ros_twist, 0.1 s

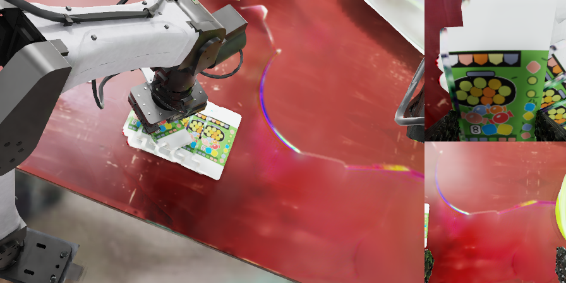R 274 -266 311, 47 0 -88, 2 -100 1, 94. L 269 64 49, -8 6 -99, 74 -66 -10, 59. Camera -1 -2 705, 37 -3 -93, 30 -94 15

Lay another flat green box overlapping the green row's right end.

right_twist: {linear: {x: 0.000, y: 0.000, z: 0.000}, angular: {x: 0.00, y: 0.00, z: 0.00}}
right_gripper: {position: 0.094}
left_twist: {linear: {x: -0.026, y: -0.196, z: -0.028}, angular: {x: 0.05, y: 0.06, z: -1.33}}
left_gripper: {position: 0.053}
